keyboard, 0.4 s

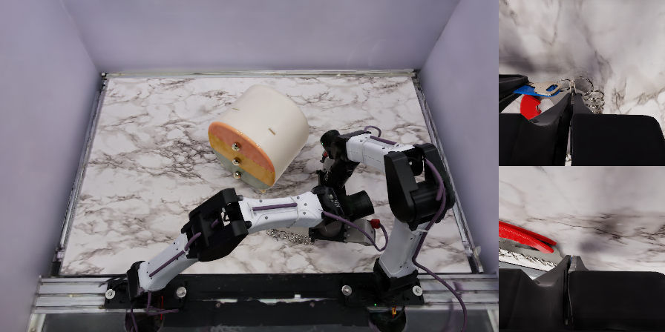R 201 944 383, -26 93 -25, 96 23 -15, 3. L 186 937 320, 24 97 10, -14 13 -98, 4. Camera 965, 0 87 49, 100 0 0

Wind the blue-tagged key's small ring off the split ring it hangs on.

R> r1 w1 x3 L> a1 r3 l2 x3
